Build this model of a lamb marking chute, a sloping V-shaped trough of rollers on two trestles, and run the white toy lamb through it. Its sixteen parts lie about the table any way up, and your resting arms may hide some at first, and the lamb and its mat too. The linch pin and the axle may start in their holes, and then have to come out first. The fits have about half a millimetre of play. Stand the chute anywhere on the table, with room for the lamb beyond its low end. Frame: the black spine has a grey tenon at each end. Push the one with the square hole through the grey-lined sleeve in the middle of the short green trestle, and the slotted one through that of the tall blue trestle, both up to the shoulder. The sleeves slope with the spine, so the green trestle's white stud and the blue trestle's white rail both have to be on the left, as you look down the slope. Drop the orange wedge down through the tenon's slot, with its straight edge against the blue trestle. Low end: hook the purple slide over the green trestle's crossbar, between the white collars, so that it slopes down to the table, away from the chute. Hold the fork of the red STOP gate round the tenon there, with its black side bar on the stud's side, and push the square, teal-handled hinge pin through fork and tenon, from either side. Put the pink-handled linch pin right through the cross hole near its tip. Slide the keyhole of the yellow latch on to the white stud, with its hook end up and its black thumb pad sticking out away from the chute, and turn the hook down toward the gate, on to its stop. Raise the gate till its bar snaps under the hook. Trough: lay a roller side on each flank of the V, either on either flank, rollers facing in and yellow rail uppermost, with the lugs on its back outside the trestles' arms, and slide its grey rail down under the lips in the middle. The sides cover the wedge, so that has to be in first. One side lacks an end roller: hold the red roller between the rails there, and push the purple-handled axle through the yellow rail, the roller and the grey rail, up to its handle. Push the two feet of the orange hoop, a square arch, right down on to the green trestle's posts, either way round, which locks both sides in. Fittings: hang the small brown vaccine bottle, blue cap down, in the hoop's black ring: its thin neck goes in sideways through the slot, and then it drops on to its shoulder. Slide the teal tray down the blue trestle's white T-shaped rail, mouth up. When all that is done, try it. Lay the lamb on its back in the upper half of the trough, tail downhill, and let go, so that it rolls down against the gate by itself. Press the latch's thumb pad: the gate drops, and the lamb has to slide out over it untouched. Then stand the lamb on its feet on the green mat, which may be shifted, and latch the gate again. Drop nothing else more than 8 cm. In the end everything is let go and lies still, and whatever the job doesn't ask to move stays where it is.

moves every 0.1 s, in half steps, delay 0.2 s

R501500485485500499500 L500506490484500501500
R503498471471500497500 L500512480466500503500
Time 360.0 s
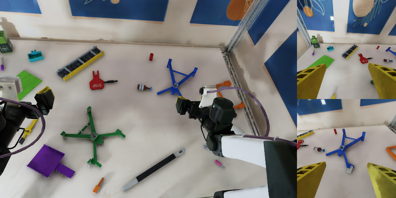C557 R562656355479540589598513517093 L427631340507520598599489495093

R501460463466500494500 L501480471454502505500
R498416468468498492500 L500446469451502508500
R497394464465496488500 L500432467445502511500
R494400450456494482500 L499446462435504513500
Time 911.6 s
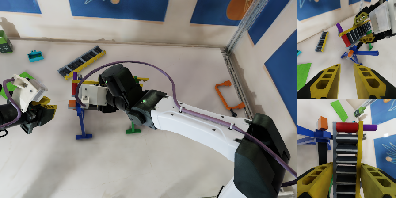C557 R477636344444558559502430571054 L447630325555554564575501434026

R494506491498496500490
R496508491
R496508491
R498512488
R497514486
R498514488
R498514488
R498514488
R498514488
R498512488
R498514488
R497512486
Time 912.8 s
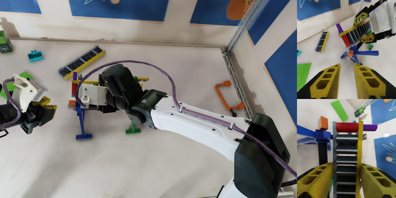C557 R477636344445558559503430571054 L447630325555554564575501434026

R497502493
R499502494
R499502494
R499502494
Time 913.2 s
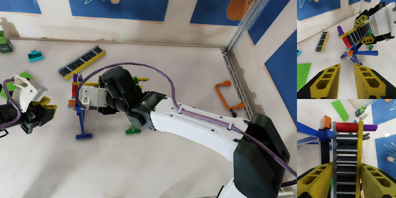C557 R477637343444559559502430572054 L447630325555554564575501434026

R499502494
R499502494
R499502494
R499502494
R499502496
R499502496
R497502496
R499502496498498500515
R499502496498498500515
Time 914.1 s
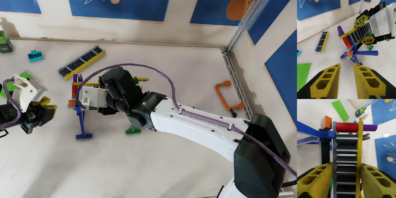C557 R477637343444558559502430571054 L447630325555554564575501434026

R500500498500498498511
R501496504
R503496506
R503496506
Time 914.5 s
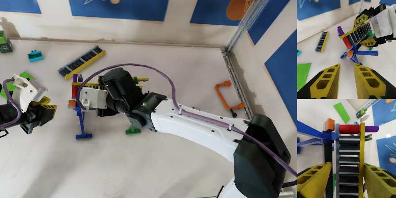C557 R477638342443559557502432573067 L447630325555554564575501434026

R503496506
R503496506
R503496506
R501496506
R501496506
R502496508
R502496508
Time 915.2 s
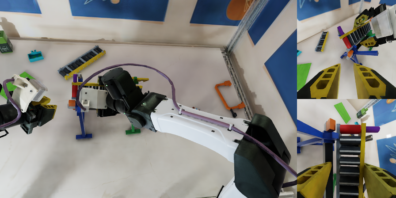C557 R477638342443560556501432573067 L447630325555554564575501434026

R499496506
R499496506
R499494506
R499494506
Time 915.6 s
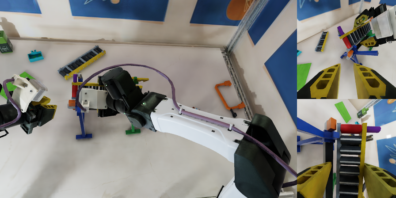C557 R477638342444560557500431573067 L447630325555554564575501434026

R499496504
R499496504
R502496510500500500500 L493496528496500503540
R507498513498500498500 L484492556491500506540
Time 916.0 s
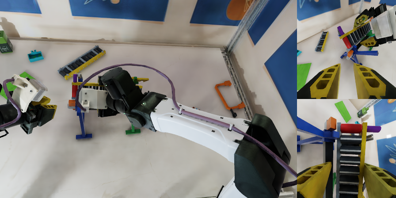C557 R477638342444560557500431573067 L447630325555554564575501434026

R509494506 L479478581491500508531
R511488496 L477460592500500510512
R517484491 L478452588504500509506
R517484491 L484466556503500507500
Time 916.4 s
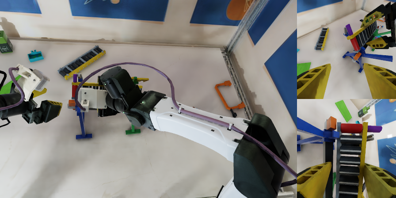C557 R477638342445561556499432573067 L444630336554560560576496435077

R524478485 L483482558502500508500
R532472477496502501500 L484492564502500508500
R539466470494502503500 L480492587502500510500
R535468473494502503500 L483490570504500509500
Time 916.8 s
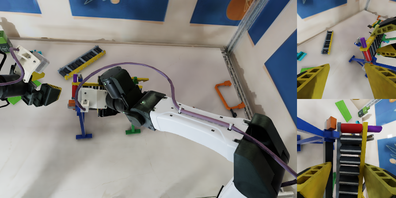C557 R478637341445562556498432574067 L442628348551562559577498436077

R536462477490508512500 L482498567506500509500
R539460482485512519500 L483508569505502507500
R544452483483518526500 L479520583505502507500
R536456485486514523500 L482512567507502507500
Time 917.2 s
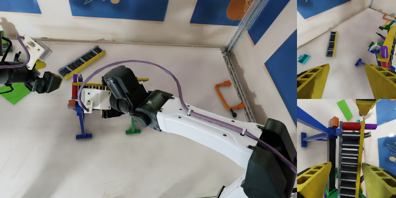C557 R482635338446564555500435576067 L440630356550564559577499436077

R533456492483516528500 L485518562507500507500
R530458496481518530500 L486518566509502506500
R532456498478520533500 L485530582509502506500
R538448499475524537500 L486534574509502506500
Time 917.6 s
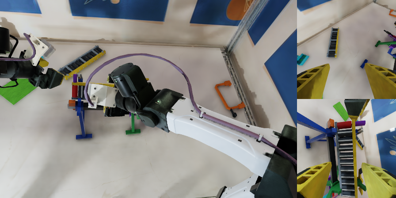C557 R486631338446563555511440579067 L438638364549567556577497437077

R541442500471526542500 L485528560509500506500
R544438504470528546500 L485524560511500506500
R542436504468530547500 L485524570514502508500
R535438501470526545500 L485538578512502508500
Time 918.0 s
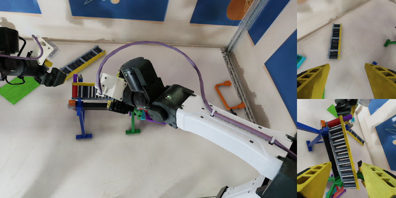C557 R492626340445563555531455583067 L436648372547569554578496437077

R530438498473524542500 L484550576507502507500
R524434499477522541500 L484556574505502507500
R525424501480522543500 L492554575507502507500
R527418505480524545500 L500554575507502505500
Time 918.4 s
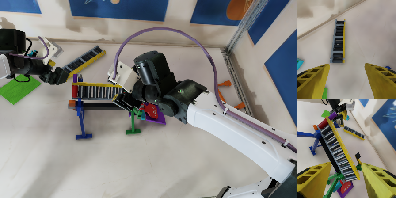C557 R497625341445564553546470584067 L435657380546571553578496437077

R525422503486520541500 L504540564509502504500
R527420503482522542500 L505516546511502504500
R529420503480524545500 L506496529511502504500
R534416506477528547500 L507484527511502502500
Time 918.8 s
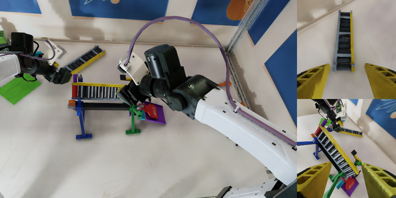C557 R501621343444563554559485579067 L433668387545573552578496438077

R536414505475530550500 L507484525511504502500
R535412503475530550500 L508484523511504502500
R535414501475530550500 L508488521509504502500
R537416501475530550500 L509494517506504501500
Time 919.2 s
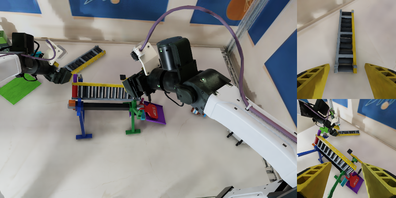C557 R506615346443561555572506569067 L433666388545572553578497438077

R537416501473530550500 L508498511506502501500
R539416501473530550500 L507502505
R536416499475528550500
R536420497475528550500 L499506496
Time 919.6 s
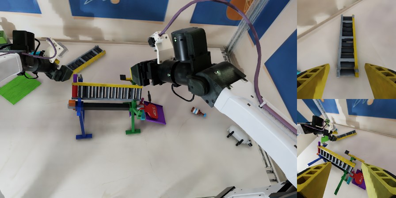C557 R512609349442559556580528553067 L434665391545570555578500437077

R536420497475528548500 L499508494
R536420497475528548500 L499508494
R536418497475530548500 L498508492
R534426496476528545500 L499508494
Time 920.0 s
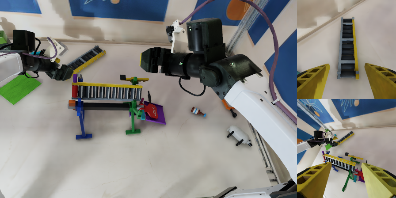C557 R517604351442557558581549533067 L434664391545570556578501437077

R529432494479524541500 L499506494
R525440493484518536500
R517448491491512528500
R513452491496508521500
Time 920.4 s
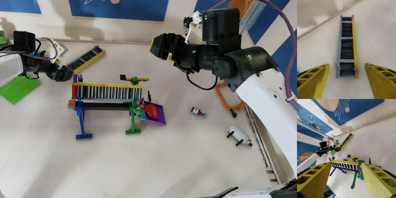C557 R522598353442556559576564514067 L434666390545570555578500437077

R511452494501504518500
R512448498503504518500
R514450499505504515500
R512452500505504515500
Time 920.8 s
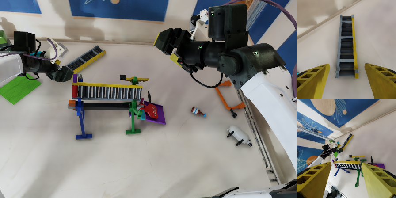C557 R524596353442555560573568508067 L434666390545570555578500437077

R510456500505504513500
R508462498505502513500
R504466497504500511500
R503470495506500509500
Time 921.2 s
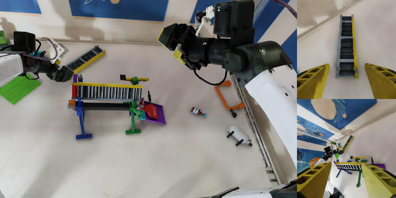C557 R526593354442553561571570506067 L434666390545570555578500437077

R501470496506498509500
R501470496506498509500
R501472496506498509500
R501472496506498509500
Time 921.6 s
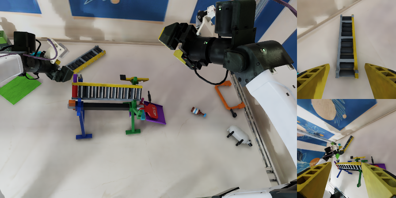C557 R526593354442553561571570506067 L434666390545570555578500437077

R499474496507498507500
R499476496507500505500
R500476498509500504500
R500478498509500502500
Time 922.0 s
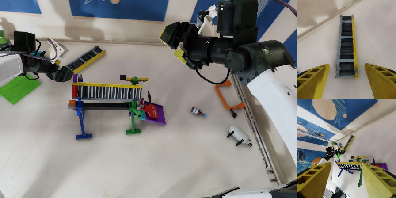C557 R526592354440553560569572505067 L434666390545570555578500437077

R500482500507500503500
R500492502
hold
hold
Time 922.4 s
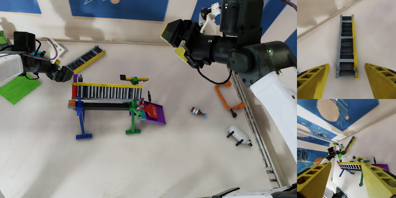C557 R526589353439550562568573508067 L434666390545570555578500437077

hold
R500504502
R500504502
R500504502
R500504502
R500504502
R500504502
R500504500
R500504500 L506506509
L511516516498500500500
L519522525
L524526532498502500500
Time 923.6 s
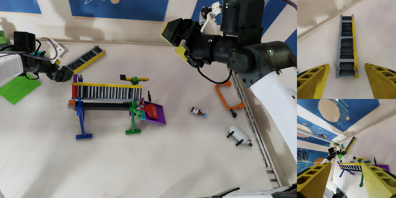C557 R526589353439549562568573508067 L434666390545571555578500437077

R500504500 L523524526
L519522523
L514520520
L510516519500498498500
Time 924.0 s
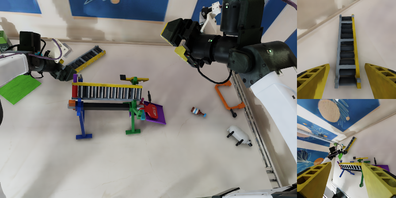C557 R526589353439549562568573508067 L437668393545571555577501436077

L513520514
L515522515
L515524515
L514524518
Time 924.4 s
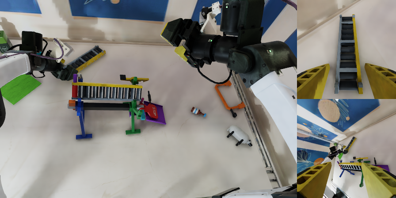C557 R526589353439549562568573508067 L437669395545570555577501436077

L512518520500500500500
L510510522
L510506519
L509506513
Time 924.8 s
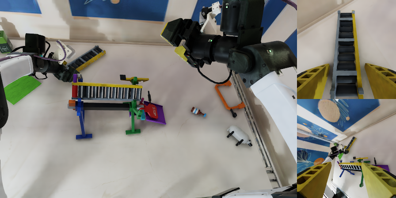C557 R526589353439549562568573508067 L438672396545571554577501436077

L508508511
L508508511
L508508511
L506508509
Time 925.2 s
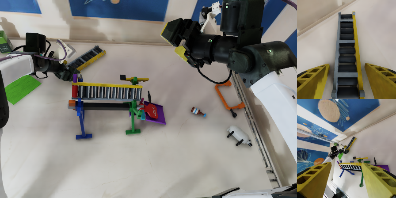C557 R526589353439549562568573508067 L439672396545571555577501436077

L505506505
L501502504
hold
hold
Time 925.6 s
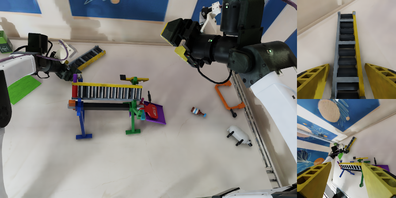C557 R526589353439549562568573508067 L440673397545571554577501436077

hold
hold
L500502498500500500465
L500502498500500500465
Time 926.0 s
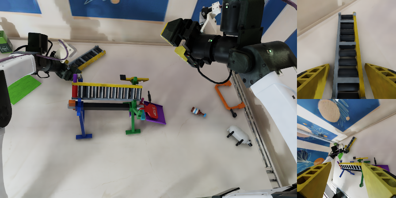C557 R526589353439549562568573508067 L440672397545571555577501436077

L500502498500500500482
L500502498500500500489
L500502498500500500489
L500502498500500500489
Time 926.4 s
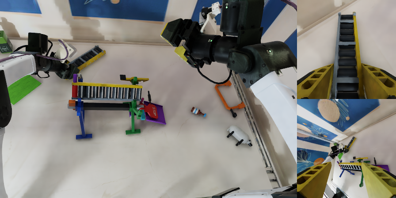C557 R526589353439549562568573508067 L440672397545571555577501436054

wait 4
R498500500500500498473 L503484493498500498490
R496500499502498498473 L508466488495500495490
R496500499502498498485 L519440482497500493490
L530414476498500488490
L535402473500500488490
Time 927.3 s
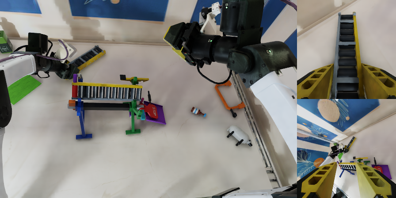C557 R526589353439549562568573508041 L440672397545571555577500436054

L543380471503502485490
L546360477509504484490
L547344479513504483490
L538362485513504485490
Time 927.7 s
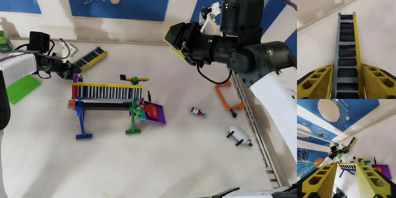C557 R526589353439549562568573508041 L445666393547571552578494438054

L541364480513504483490
L546368473513506481490
L551364468513506481490
L544374473513508483490
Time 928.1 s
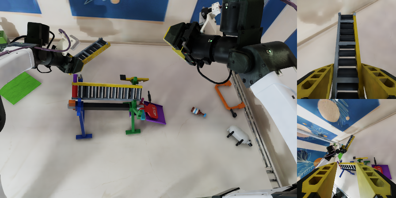C557 R526589353439549562568573508041 L448656392548569554579493439054

L544366477515508483490
L546362473515506481490
L549352470515506481490
L544364473515506483490
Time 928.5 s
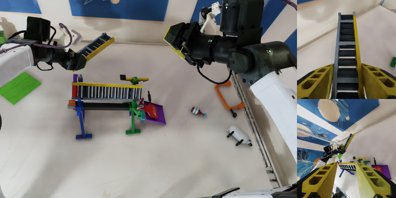C557 R526589353439549562568573509041 L453647389552566555578490438054

L545360471517508480490
L547358471519508480490
L551350468518508478490
L543364471519508482490
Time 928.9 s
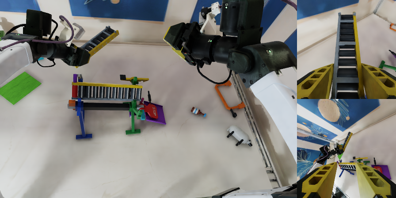C557 R526589353439549562568573509041 L458637386555562556578487438054

L532380476517508484490
L534376475519508482490
L543364471521508480490
L558344464524508477490
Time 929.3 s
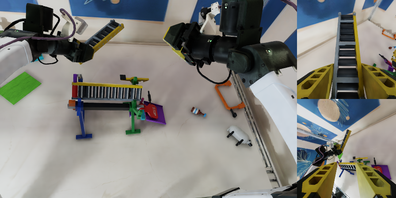C557 R526589353439549562568573509041 L463630384558559557577485438054

L551352468524510479490
L537364472525508483490
L538366474526508479490
L548358472530508476490
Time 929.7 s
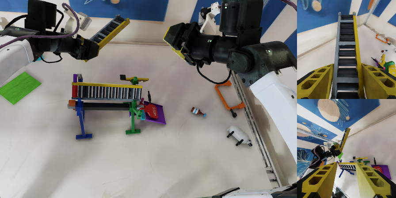C557 R526589353439549562568573509041 L470622381562554557575481436054

L544366473530508478490
L553354467532510476490
L543364471530510478490
L552368463532512474490
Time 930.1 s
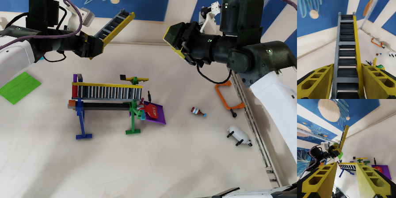C557 R526589353439549562568573509041 L475615379565549558573478436054

L566372451533514469490
L578370442534516465490
L560372454533514469490
L539372468534510475490
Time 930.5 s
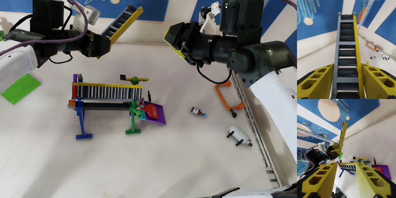C557 R526589353439549562568573509041 L484612374571542557570474433054

L536388465532510474490
L550406452529512470490
L567420438526516468490
L561414447527516472490
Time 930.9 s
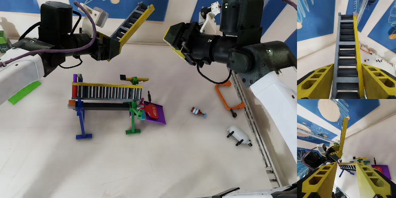C557 R526589353439549562568573509041 L490610371575534556565469431054

L554408453529514472490
L541400461531512470490
L539404462529510472490
L538406462527510472490
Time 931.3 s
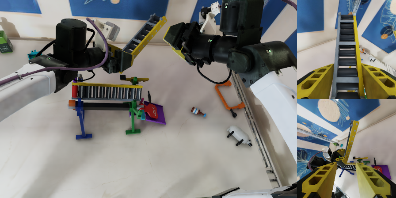C557 R526589353439549562568573509041 L500614364581529551559464428054

L530402468530510476490
L521404473528508478490
L516406477527506481490
L516410477527506481490
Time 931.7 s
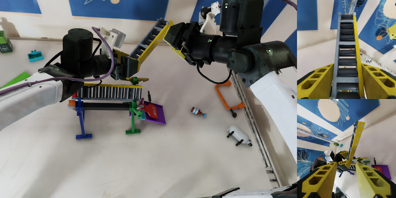C557 R526589353439549562568573509041 L506615361584524549555461426054

L516416477525506481490
L514418477525506483490
L514418479523504483490
L513418481523504483490
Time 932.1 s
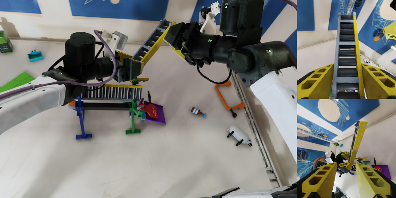C557 R526589353439549562568573509041 L508615359585521548552460425054

L509418484524504485490
L502418489524502485490
L498420492524502487490
L498422492522502488490
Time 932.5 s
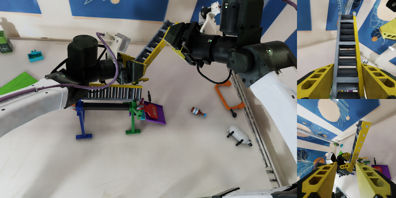C557 R526589353439549562568573509041 L510614357586519547550459424054

L498424492522502488490
L498428490520502490490
L498436490517502491490
L498452492513502493490
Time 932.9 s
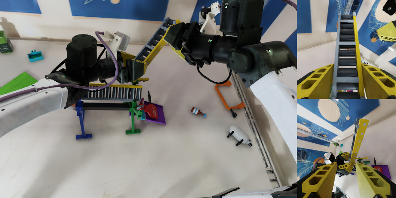C557 R526589353439549562568573509041 L510611358587515548550461422054

L499474496507502497490
hold
L502508502
L501508504
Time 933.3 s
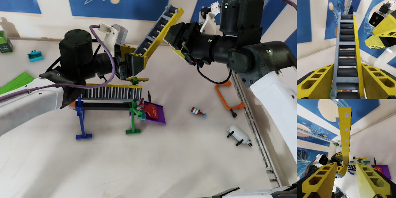C557 R526589353439549562568573509041 L510604356587509548547465419054

L501508504
L501508504
L501508504
L501508504
L501508504
L501508504
L501508504
R494502509500502500500 L501508504
R487502519502504500500 L500508502
R483504526 L500508502
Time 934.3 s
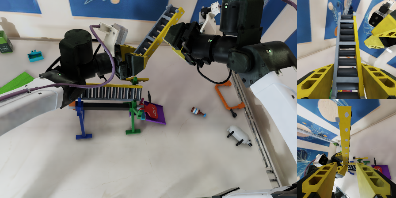C557 R526589353439549562568573509041 L510603356588509547547464419054

R481504528504506501500 L500508502
R488496523505506503500 L500506502
R488492521507504505500 L500506502
R488490523507504505500 L500506502
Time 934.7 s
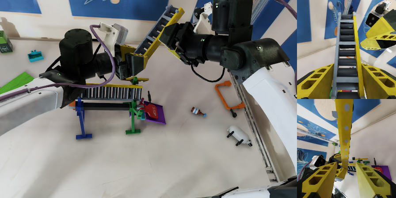C557 R523592355441552561570571507041 L510604356588509547547464420054

R486494523505502505500 L500506502
R484496523505502505500
R488492521505502505500
R488490521507502507500
